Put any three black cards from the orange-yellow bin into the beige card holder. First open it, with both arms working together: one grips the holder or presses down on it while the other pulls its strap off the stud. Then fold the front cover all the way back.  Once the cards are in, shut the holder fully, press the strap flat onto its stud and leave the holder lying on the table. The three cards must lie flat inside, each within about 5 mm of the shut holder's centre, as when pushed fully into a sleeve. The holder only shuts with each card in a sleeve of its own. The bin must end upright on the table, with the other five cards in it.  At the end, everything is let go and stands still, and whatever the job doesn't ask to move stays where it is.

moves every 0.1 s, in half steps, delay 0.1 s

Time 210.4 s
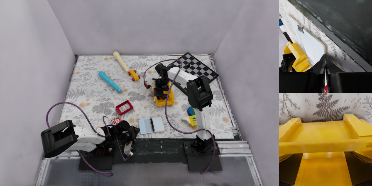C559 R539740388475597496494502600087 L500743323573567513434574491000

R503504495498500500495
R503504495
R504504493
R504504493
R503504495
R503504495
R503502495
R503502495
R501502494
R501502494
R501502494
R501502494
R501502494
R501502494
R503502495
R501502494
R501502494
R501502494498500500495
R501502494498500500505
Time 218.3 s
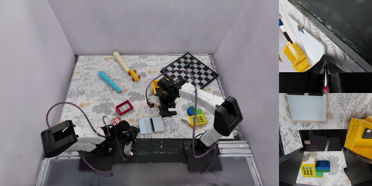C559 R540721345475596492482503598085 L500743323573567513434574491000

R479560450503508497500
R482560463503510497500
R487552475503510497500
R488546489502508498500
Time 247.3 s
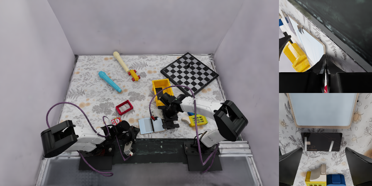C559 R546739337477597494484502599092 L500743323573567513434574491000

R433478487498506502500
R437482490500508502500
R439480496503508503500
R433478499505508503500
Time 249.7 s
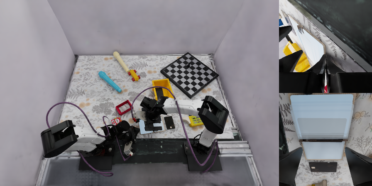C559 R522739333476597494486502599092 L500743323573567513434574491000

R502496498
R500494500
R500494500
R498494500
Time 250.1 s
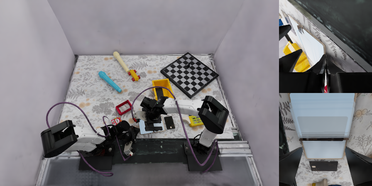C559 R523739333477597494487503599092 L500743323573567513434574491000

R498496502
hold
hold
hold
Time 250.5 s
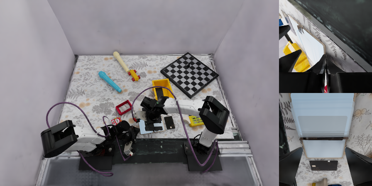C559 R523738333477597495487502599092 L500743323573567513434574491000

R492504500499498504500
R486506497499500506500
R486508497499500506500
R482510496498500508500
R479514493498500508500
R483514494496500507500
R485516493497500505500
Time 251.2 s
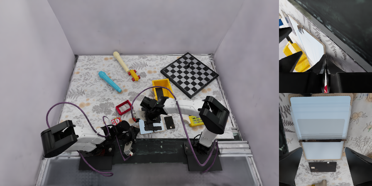C559 R521738333474597496487501599092 L500743323573567513434574491000

R490518491
R490522491
R490524490
R492524490
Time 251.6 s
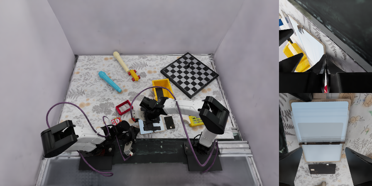C559 R519738333472596496486500599092 L500743323573567513434574491000

R496524491494500499500
R498524491494500499500
R500524492495500497500
R500524492495500497500
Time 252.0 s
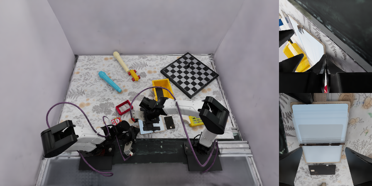C559 R519738333471596497486500599092 L500743323573567513434574491000

R502522492495500497500
R501514494
R501506494
R503504495
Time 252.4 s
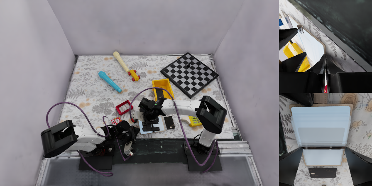C559 R518740333472596495486501599092 L500743323573567513434574491000

R505506495
R507506495
R507504495
R507502497
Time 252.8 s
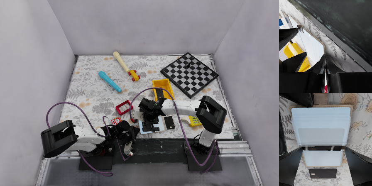C559 R518740333472596495486501599092 L500743323573567513434574491000

R504502499
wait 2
R502500498
R503500497
R501502494
R501502494
R501502496
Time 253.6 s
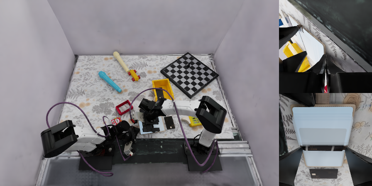C559 R518741332472596494486502599092 L500743323573567513434574491000

hold
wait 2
R500500500500500500495
R500500500500500500495
R500500500500500500495
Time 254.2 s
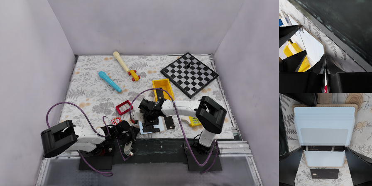C559 R518741331473596494486502599089 L500743323573567513434574491000

R500500500500500500495
R500500502500500500495
hold
hold
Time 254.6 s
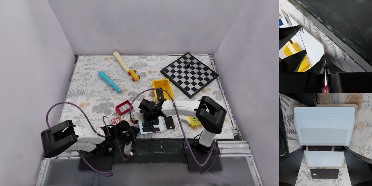C559 R518741331473596494486503599085 L500743323573567513434574491000

hold
hold
hold
hold
hold
R500498500500498500495
R500500500500498500505
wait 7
R506498501
R510498502
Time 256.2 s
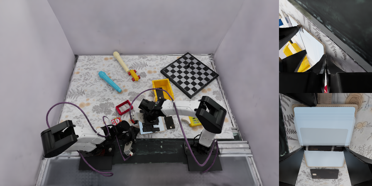C559 R518741331473596494486502599084 L500743323573567513434574491000

R516498504
R519498504500498498500
R522498503
R528498502
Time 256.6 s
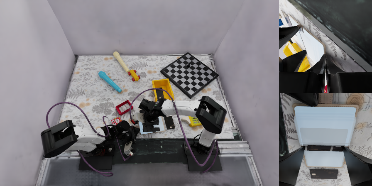C559 R519741331473596493484503599084 L500743323573567513434574491000

R532498503501500496500
R534498504
R532494503501500496500
R530492503
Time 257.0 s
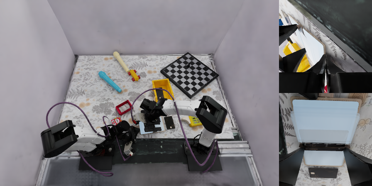C559 R521742332474596492482503598084 L500743323573567513434574491000

R526492502
R522492503
R518492502
R516492504
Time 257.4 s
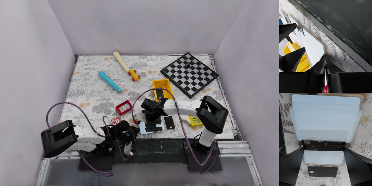C559 R522742332474596492481503598084 L500743323573567513434574491000

R516492504
R514492503
R505492503
R499492504
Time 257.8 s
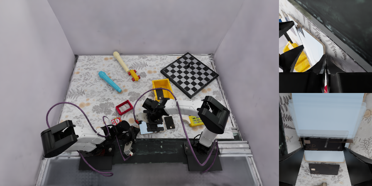C559 R525742332476597491483504598084 L500743323573567513434574491000

R495494503
R495496503
R493498503
R495498505
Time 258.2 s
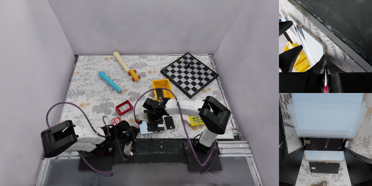C559 R525741332476597492483504598084 L500743323573567513434574491000

R495498505
R495498505
R493498503
R493498503
R493498503
R495498505502500500500
R495498505502500498500
R497498505503500497500
R497496505503500495500
R497496503502502492500
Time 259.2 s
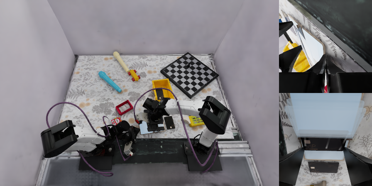C559 R526741333476597494483502599084 L500743323573567513434574491000

R500498500502502490500
R503502497499500487500
R506506493499500485500
R506508493497500485500
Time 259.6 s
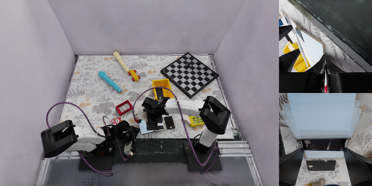C559 R525739334477597497484500599084 L500743323573567513434574491000

R508510492497502485500
R508510492497502485500
R508510492497502485500
R508510492497502485500
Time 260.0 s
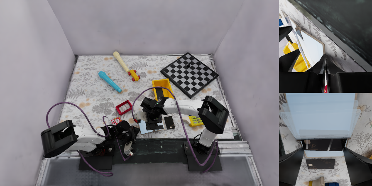C559 R525739334480598498484499599084 L500743323573567513434574491000

R508510492498500483500
R508510492497500485500
R509510490497500487500
R509510490496500491500
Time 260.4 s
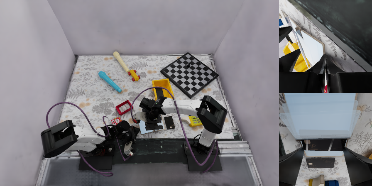C559 R525739335483599498484499599084 L500743323573567513434574491000

R509510490496500491500
R506510491495500493500
R504506493497500495500
R501502496
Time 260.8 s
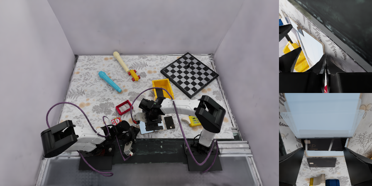C559 R525740334487599497484501599084 L500743323573567513434574491000

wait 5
R500500502
R499502504500498500500
R499502504500496502500
R501502506498494502500
R501504506498492502500
R500504508498492502500
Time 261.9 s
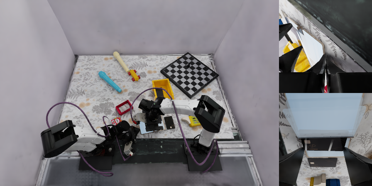C559 R526740333488599497484501599084 L500743323573567513434574491000

R501504506498490502500
R501504506498490502500
R501504504498492502500
R501504504498494502500
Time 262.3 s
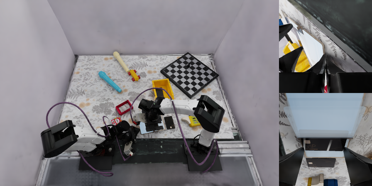C559 R525741334488599497480501598084 L500743323573567513434574491000

R502504502
R502504502
R502504502
hold
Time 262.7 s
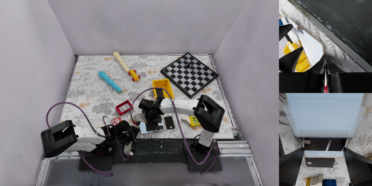C559 R526741334488599496479501598084 L500743323573567513434574491000

hold
hold
hold
hold
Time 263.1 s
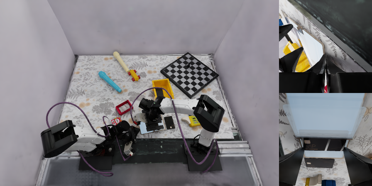C559 R526741334487599495478502598084 L500743323573567513434574491000

R502502502
hold
R503502503500502500500
R504502501
R504502501
R504504499
R504504499
R505504497
R505506497498500498500
R505506495
R505506497
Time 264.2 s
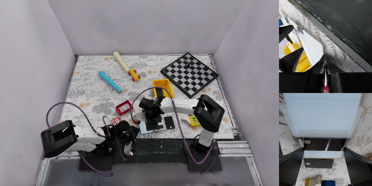C559 R525741335487599495479502598084 L500743323573567512434574491000

R505504497
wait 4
R500500500
R498500500
R496500499
R494498499500500502500
R494500499
R496500499
R496500499
R496500499
R496500499
R496500499
R496500499
hold
hold
R496500499
R494500499
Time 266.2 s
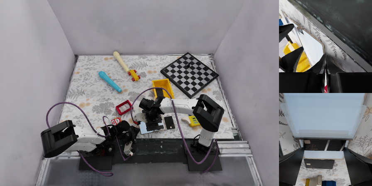C559 R526742335487599495479502598084 L500743323573567512434574491000

R496500499
R496500499
hold
R498500502
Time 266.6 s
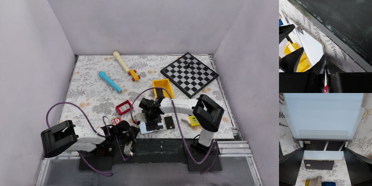C559 R525742335486599495479502598084 L500743323573567512434574491000

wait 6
R498500500
R498502500
hold
R498502500
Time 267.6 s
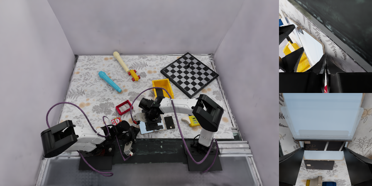C559 R525742335486599494480503598084 L500743323573567512434574491000

R496502499
R494502499502498502500
R494502499
R494502499
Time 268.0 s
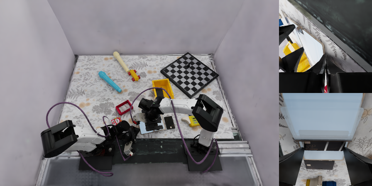C559 R525742335487599495480502598084 L500743323573567512434574491000

R492500498
R492500498
R494500499
R494500499
R494500499
R494500499
R494502499
R494500499
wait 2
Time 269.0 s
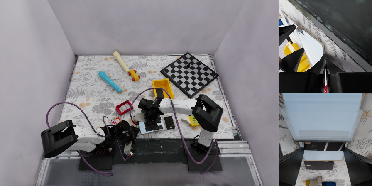C559 R524742335487599495479502598084 L500743323573567512434574491000

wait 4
R498500498
hold
R497500497
R497500495
R495500495500498502500
R495500495
R495500495
R497500495
R495500495
R495500495
R495500495
R495500495
R497500495
R497500495
R497500495
R497500495
R497500495
R497500495
R497500495
R497498495500498500500
R497498495500498498500
R499498496499498496500
R499498496
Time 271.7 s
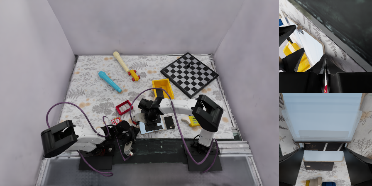C559 R524742335486599496479501598084 L500743323573567512434574491000

R500496498499500494500
R502496498500500492500
R502496498500500492500
R504496499500500490500
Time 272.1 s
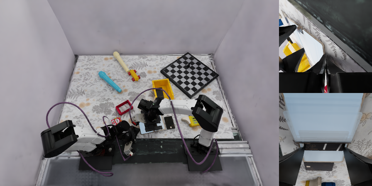C559 R524742334486599496478501598084 L500743323573567512434574491000

R506494499498500489500
R508494500500502490500
R510494500500502490500
R510494500502502492500
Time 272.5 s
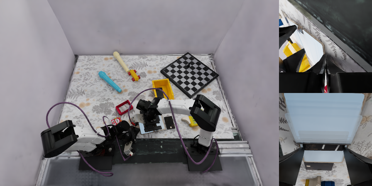C559 R523742334489599496477502597084 L500743323573567512434574491000

R512494503502502492500
R511494505501502494500
R511494507
R507496506
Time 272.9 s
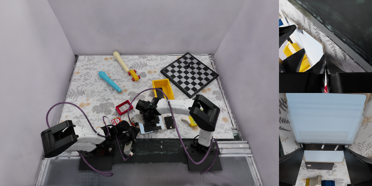C559 R523742334490599495477502597084 L500743323573567512434574491000

R506496508
R505498507
R501498506
R499498504
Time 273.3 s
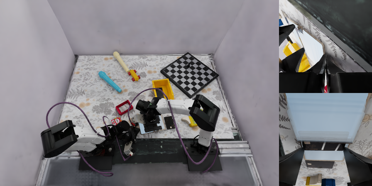C559 R524742334492600495477503597084 L500743323573567512434574491000

R497498503
R497498503
R498498502
R496498501
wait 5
R498500500
R496500499
R494500499502502500500
R492500500
R492500498
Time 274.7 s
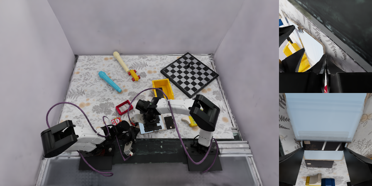C559 R524741334492600496478502597084 L500743323573567512434574491000

R490502498
R493504496
R493506494
R494508492499500496500
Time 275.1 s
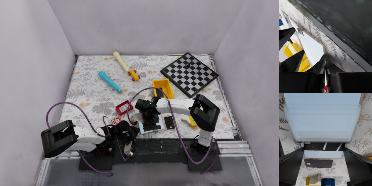C559 R522741335491600497479501598084 L500743323573567512434574491000

R492508492
R494508492
R497508493
R500508492
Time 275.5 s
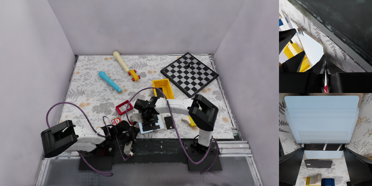C559 R521741335491600497479501598084 L500743323573567512434574491000

R502508492
R502508492
R501506494
R501504496
